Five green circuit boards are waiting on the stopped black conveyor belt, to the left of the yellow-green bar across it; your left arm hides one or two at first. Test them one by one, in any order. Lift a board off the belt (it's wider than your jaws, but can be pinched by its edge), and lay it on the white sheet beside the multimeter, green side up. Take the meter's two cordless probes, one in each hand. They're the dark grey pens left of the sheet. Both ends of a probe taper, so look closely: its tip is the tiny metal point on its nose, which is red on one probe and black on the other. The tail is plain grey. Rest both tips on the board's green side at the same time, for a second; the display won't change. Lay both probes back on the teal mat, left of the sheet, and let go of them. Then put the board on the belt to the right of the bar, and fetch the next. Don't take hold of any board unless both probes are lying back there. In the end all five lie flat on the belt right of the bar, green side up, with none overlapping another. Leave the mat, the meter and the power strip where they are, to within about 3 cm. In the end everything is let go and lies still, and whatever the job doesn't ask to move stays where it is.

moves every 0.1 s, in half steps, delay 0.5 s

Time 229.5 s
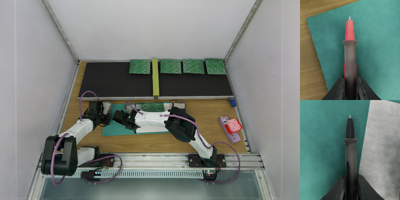C560 R476734353498586551596488524012 L434732358513585551597501474012

R434466516508490527490 L506478511508502497490
R434466516508490527490 L505484509
R434466516507492528490 L503488508
R438468515507494528490 L502492506
R443468514507496525490 L501492504
R453470514507498522490 L501492507
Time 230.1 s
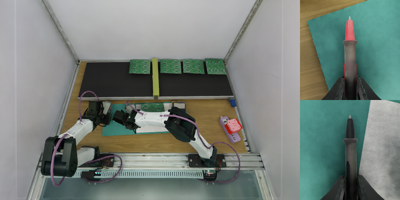C560 R476734353498586551596488524012 L434731358513584552597501474012

R461472512506500518490 L499492506
R475480507504500512490 L499496506
R488488504502500506490
R496496501
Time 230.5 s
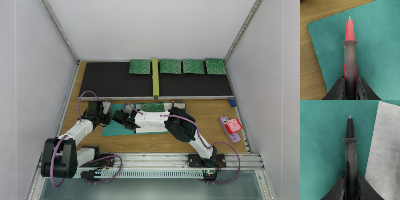C560 R473733353494585552596491527012 L435731358515584553596500474012

hold
hold
hold
R502508499 L500508500
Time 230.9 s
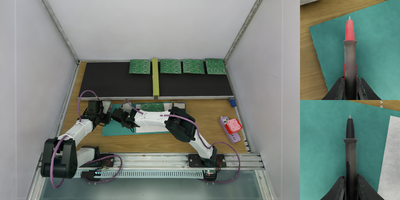C560 R468730355486583554596498528012 L435730359515583554596500473012

R502514499 L500516500
R503522498 L500524500
R503530498 L500532500
R506536498 L499534496
R509540495 L498534491
R513536494498502494526 L499528488497500500527
R516530495498502494526 L499524488497500500527
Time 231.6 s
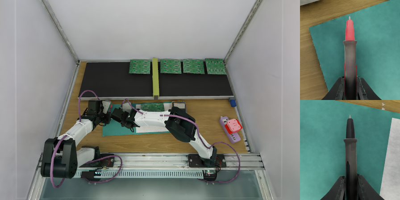C560 R467730355485583554596499528012 L435730359515583554596500473012

R518528494498500494523 L499522488497500500523
R518528494498500494500 L499522486
R518528494498502494500 L498524484
R518524494497502492500 L499524483
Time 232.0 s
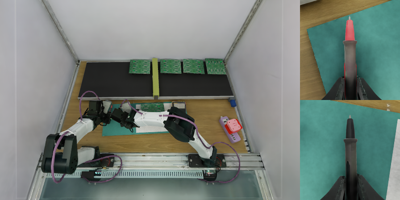C560 R465731356484582555596500528013 L435732360515582555596500474013

R512516496 L498522484
R521494494502496486500 L498512491
R533474490507492477500 L499504498
R543446489514484463506 L498494497499502508500
